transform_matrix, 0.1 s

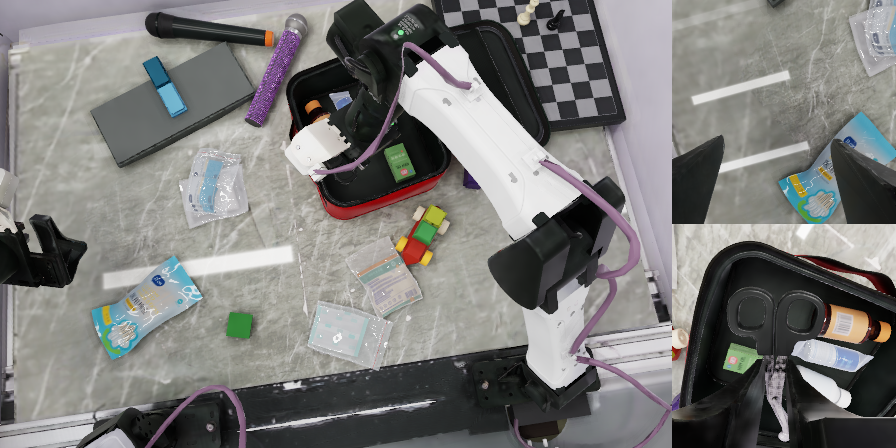R 386 -69 145, -17 38 -91, 83 56 8, 19. L 308 389 162, 66 -18 -73, -26 -97 1, 85. Camera 146 -5 767, 20 -2 -98, -14 -99 -1
right matrix: -0.538 0.826 -0.168 0.386 0.739 0.558 0.376 -0.069 0.404 0.078 -0.911 0.145; gripper: 0.019
left matrix: 0.702 -0.259 0.663 0.308 -0.182 -0.966 -0.184 0.389 0.688 0.009 -0.725 0.162; gripper: 0.085

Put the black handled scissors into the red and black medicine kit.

right matrix: -0.543 0.818 -0.190 0.401 0.734 0.572 0.365 -0.080 0.407 0.058 -0.911 0.125; gripper: 0.012
left matrix: 0.703 -0.259 0.662 0.308 -0.181 -0.966 -0.185 0.389 0.687 0.010 -0.726 0.162
